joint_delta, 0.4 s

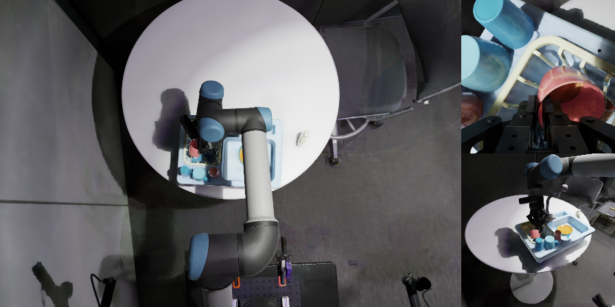R joints -180 -46 58 -72 -78 -117, 640 188 134, -50 21 -84, 81 45 -37, 6. Camera 413 88 1475, 15 -1 -99, -5 -100 0

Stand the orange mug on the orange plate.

R483410574416415606494
